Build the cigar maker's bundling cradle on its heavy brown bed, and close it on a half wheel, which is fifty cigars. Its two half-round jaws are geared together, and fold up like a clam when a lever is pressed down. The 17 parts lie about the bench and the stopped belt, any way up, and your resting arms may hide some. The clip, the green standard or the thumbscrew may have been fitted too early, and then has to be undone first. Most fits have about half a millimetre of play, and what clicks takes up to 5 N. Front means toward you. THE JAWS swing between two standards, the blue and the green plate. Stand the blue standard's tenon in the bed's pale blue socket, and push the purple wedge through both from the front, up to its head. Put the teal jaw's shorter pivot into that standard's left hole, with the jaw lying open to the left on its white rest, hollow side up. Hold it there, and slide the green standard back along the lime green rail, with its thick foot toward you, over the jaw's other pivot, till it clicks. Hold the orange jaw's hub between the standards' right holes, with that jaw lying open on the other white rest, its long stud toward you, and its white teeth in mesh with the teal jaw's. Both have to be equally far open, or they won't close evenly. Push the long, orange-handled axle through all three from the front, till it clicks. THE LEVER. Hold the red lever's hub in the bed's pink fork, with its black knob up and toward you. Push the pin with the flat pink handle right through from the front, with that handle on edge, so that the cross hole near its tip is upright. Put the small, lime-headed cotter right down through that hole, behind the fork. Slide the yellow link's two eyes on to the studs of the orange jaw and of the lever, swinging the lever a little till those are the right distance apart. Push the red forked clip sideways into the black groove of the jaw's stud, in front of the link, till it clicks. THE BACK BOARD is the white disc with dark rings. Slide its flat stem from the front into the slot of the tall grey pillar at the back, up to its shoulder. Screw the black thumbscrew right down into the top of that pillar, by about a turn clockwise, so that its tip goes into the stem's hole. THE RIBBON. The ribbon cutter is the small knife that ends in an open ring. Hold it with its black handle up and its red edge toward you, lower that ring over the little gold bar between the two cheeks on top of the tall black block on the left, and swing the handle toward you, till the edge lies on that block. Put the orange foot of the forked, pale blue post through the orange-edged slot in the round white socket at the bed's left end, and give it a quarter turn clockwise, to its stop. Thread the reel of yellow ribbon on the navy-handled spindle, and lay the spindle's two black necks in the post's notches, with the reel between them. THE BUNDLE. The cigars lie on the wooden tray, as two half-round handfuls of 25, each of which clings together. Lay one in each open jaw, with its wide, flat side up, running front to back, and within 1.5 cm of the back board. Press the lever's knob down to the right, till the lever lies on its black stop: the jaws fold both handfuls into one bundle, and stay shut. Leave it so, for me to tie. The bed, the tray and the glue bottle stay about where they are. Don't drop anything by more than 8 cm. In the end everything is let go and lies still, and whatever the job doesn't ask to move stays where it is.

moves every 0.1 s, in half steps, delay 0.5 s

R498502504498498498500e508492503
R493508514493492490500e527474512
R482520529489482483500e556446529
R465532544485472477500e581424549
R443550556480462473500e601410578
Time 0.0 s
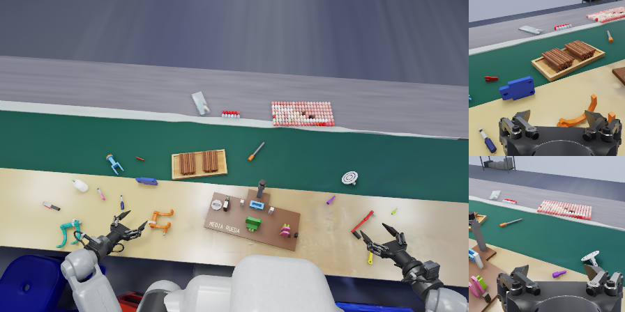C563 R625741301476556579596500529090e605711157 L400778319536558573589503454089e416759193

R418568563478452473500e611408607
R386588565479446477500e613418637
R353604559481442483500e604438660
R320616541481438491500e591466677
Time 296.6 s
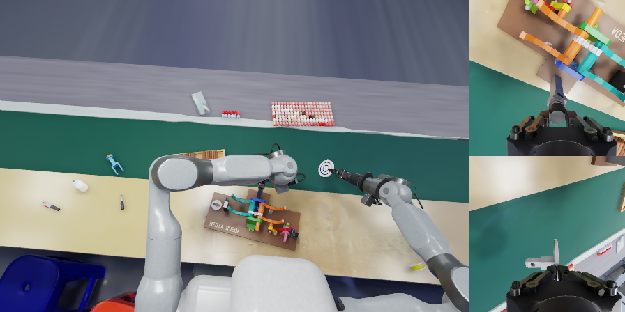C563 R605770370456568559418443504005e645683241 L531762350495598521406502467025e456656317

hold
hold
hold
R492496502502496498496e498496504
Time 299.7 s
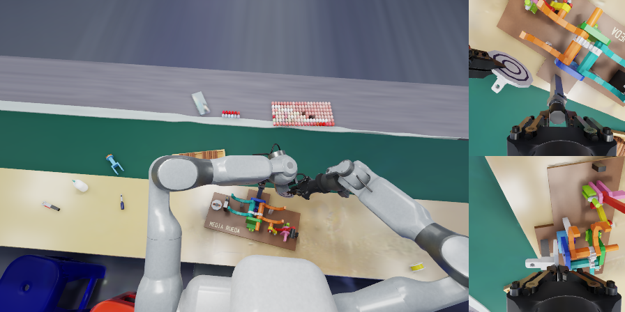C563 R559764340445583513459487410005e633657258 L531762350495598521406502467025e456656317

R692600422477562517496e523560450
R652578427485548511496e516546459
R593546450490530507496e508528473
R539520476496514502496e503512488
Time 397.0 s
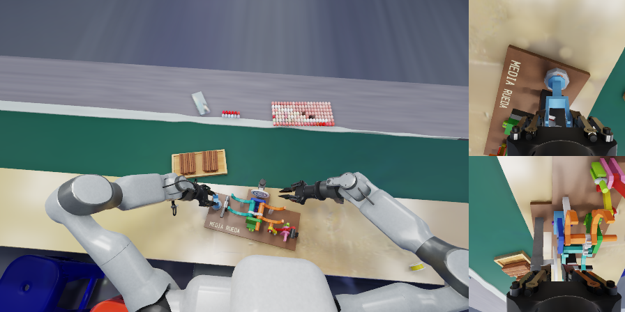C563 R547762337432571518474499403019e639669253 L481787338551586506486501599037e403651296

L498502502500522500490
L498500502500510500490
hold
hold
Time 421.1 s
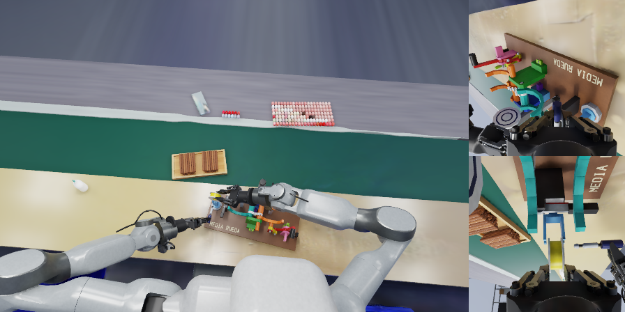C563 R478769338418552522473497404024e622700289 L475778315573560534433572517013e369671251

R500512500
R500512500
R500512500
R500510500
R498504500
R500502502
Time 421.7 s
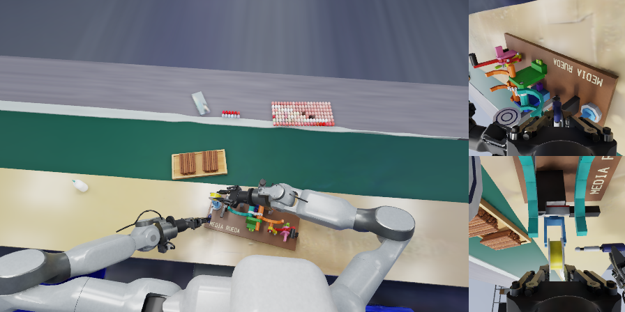C563 R478771338418552522473498404024e622701289 L475778315573560534433572517013e369671251

hold
hold
hold
hold
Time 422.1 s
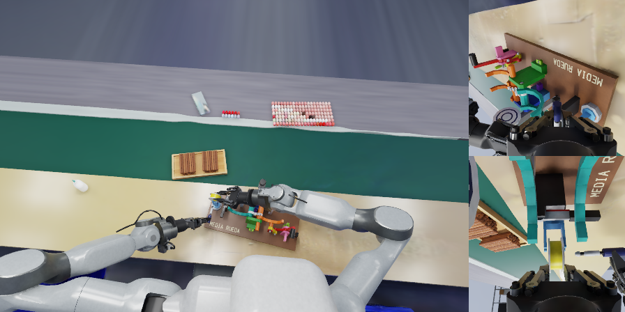C563 R478773338418552522473498404024e621702289 L475778315573560534433572517013e369671251

L502500504
L502500508
L501500512498502500490
L501500512
L501500514
L500500508
L500500508498502502490
L500500508
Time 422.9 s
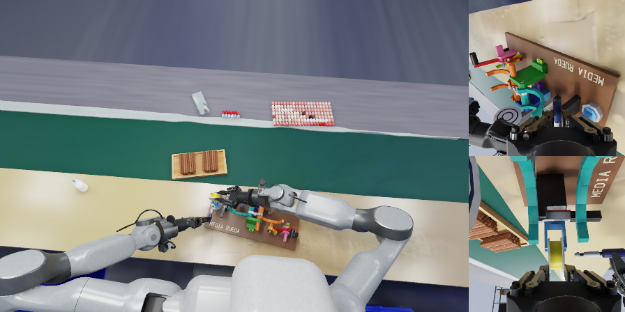C563 R478773338418552522473498404024e621702289 L475778316573560534433572518013e369672251

L500498508
hold
hold
hold
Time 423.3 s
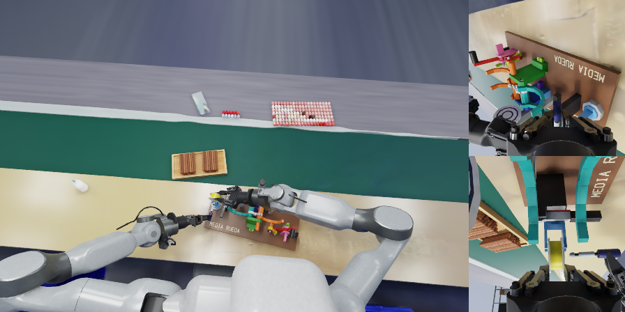C563 R478773338418552522473498404024e621702289 L476778318573560532433572518013e368675251

R500500500502500502490
L498502500
L500502502
L500500504
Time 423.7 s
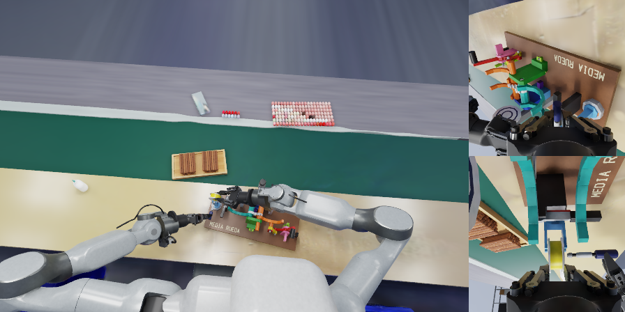C563 R478773338418552522473498404024e621702289 L476777319573561532433572518013e368676250

L500500506
L500500506
L502500506
L502500506
L500500506
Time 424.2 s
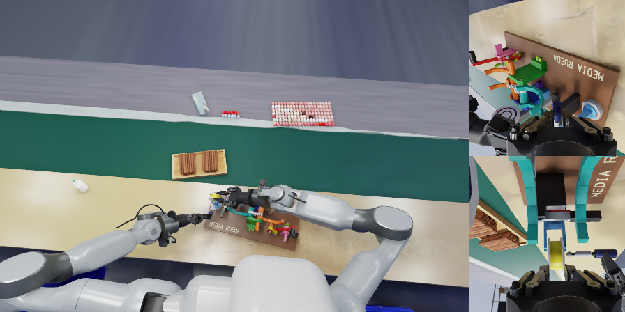C563 R478773338417552522473498404024e621702289 L476778319573561532432572518013e368677250

L500500506
L500500506
L500500506
L500500504
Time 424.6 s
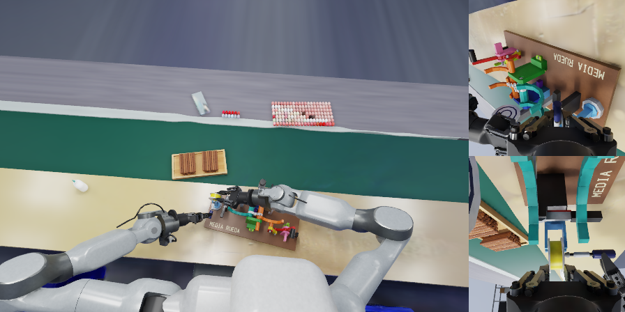C563 R478773338417552522473498404024e621702289 L476777320573561532432572518013e367679250

hold
hold
hold
L502502506
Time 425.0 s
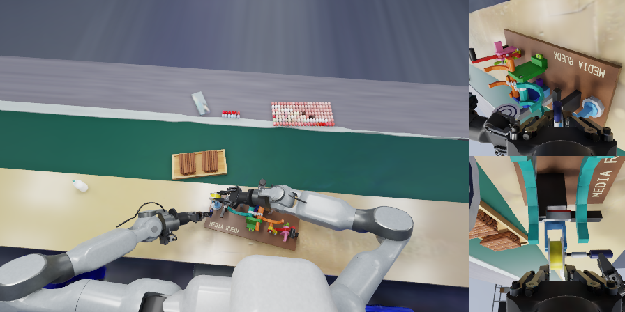C563 R478773338417552522473498404024e621702289 L476777321573561532433572518013e367681249

L503502514
L503498516
R498498498 L503498516
L503498514
L503498514
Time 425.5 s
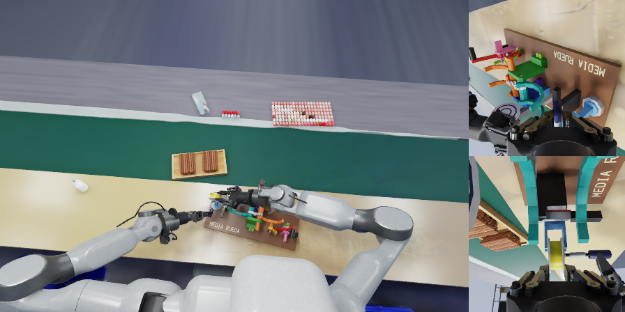C563 R478773338417552522473498404024e621702289 L476777321573561532433572518013e367682249

L501498512
L501498512
L503498514
L503498514
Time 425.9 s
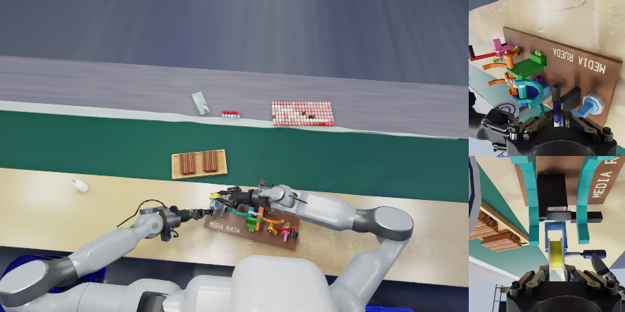C563 R479774338417552522473498404024e622702289 L477778324573561531432572518013e366691246

L503498514
L501498510
L502498508e502508504
L503500510e502508504
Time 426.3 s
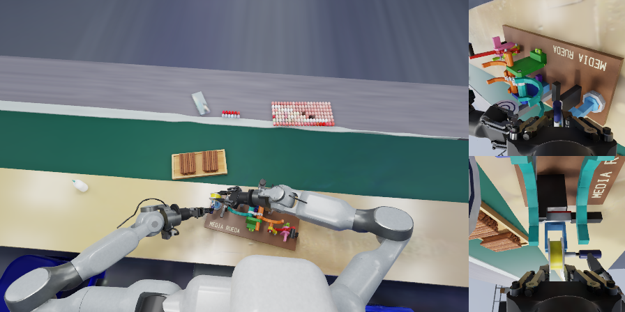C563 R479774338417552522473498404024e622702289 L478778325573561531432572518013e366701242

L503500510
L503500510
L500500508
L500500504
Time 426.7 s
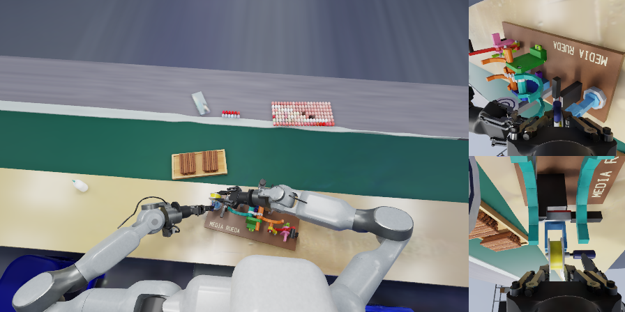C563 R478773338417552522473498404024e622702289 L478778328573561532432572518013e367708240

hold
hold
hold
R500500500500500502514
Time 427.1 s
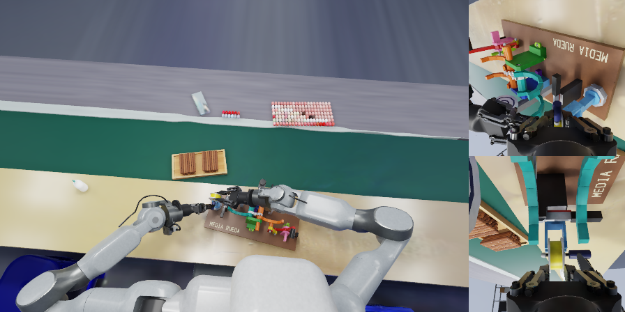C563 R478773338417552522473498404024e622702289 L479778329573561532432572518013e367711241

R500500500500500502512
R500500500500500500510
hold
hold
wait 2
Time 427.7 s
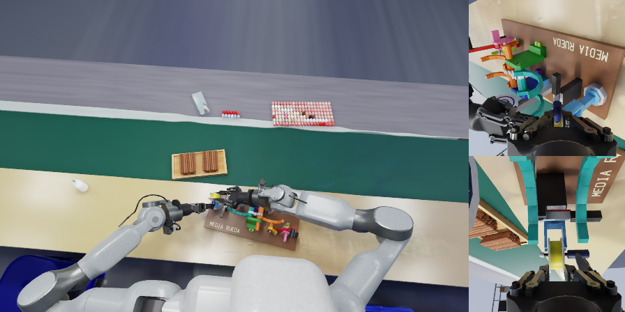C563 R478773338417551522473498404028e621702289 L479778330573561532432572518013e367711241

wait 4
R510494499
R518490497 L500500500500498498490
R518492497
R516492495 L500502498
R516492493 L500502500
R518492495
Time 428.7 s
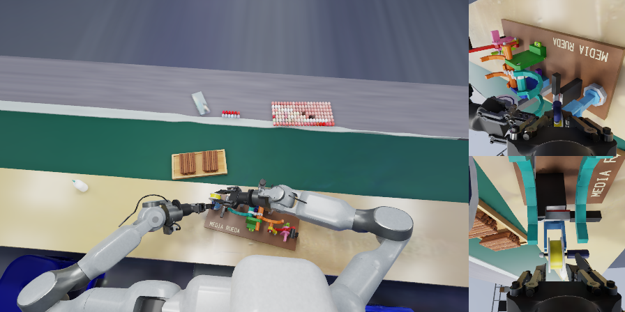C563 R478773338417551522473498404034e622702289 L479778330573561532432572518013e367711241

R512496497 Le498488508
R512498497 L500502500e499488510
R512496495 L498504500
R514496495 L500504500
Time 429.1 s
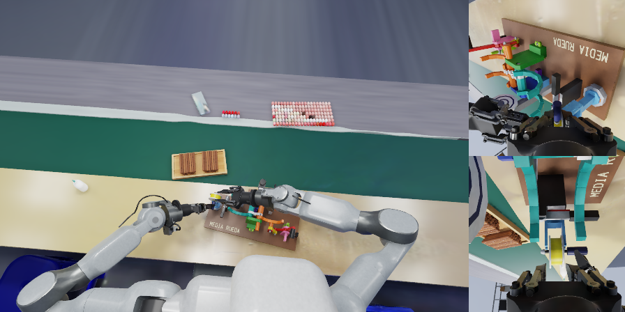C563 R481771338417551522473498404034e624701287 L479778329573560532433572517013e367711241

R512496495
R512498495
R508500496 L500504502
R504502498 L500506502
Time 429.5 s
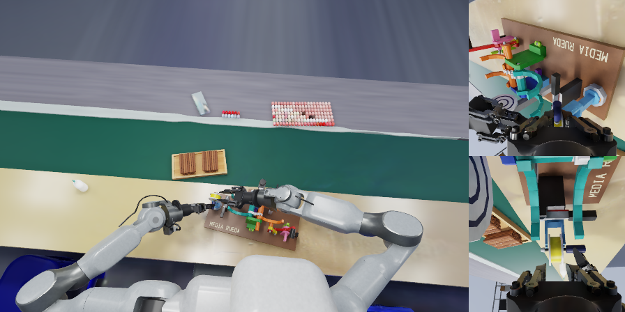C563 R483770337417551522473498404034e626700285 L479778330573560532433572517013e367710241

R502504498 L500508500e498492508
R502504498 L500508498e499488510
R502504498 L498508500
R502504498 L498510500
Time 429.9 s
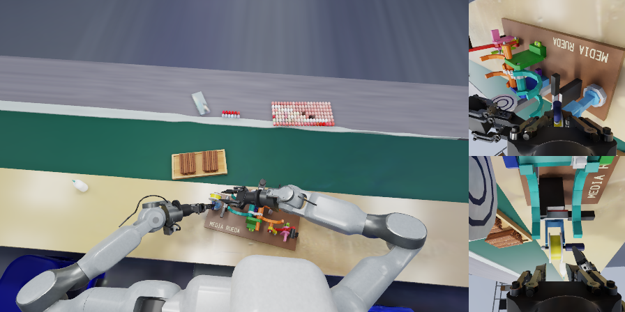C563 R485768337417551522473498404034e627699283 L479778330573560532433572517013e367710241

L500510500
L500512498
L500508498
L500508500
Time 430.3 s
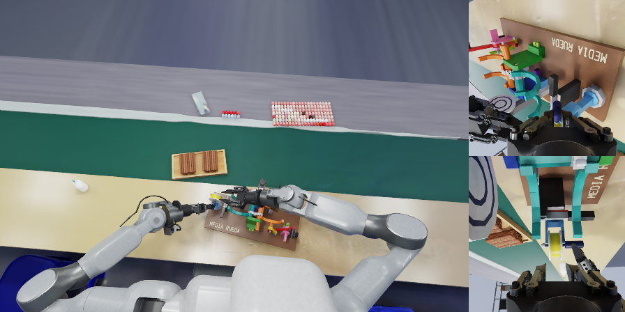C563 R485768337417551522473498404034e627699283 L479780330573560532433572517013e367710242

L500508500
L500506498
L500504498
hold
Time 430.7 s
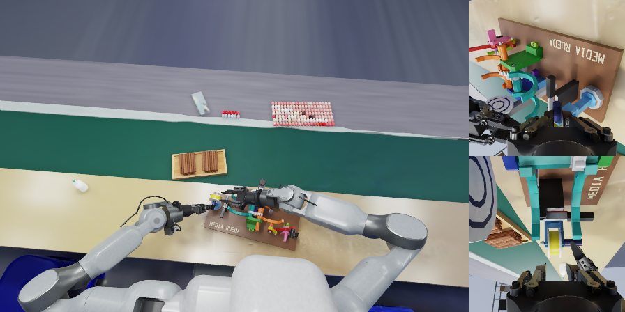C563 R485769336417551522473498404034e627699283 L479781330573560532433572517013e367711242

hold
hold
hold
hold
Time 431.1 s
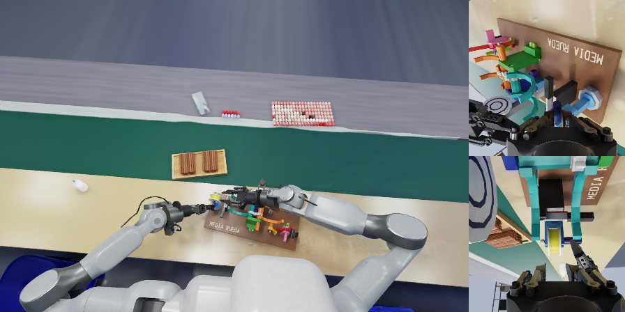C563 R485769336417551522473498404034e627699283 L478783330573560532433572517013e367712242

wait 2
L500502500498500502516
L500502500498500502516
L500500500500500500513
hold
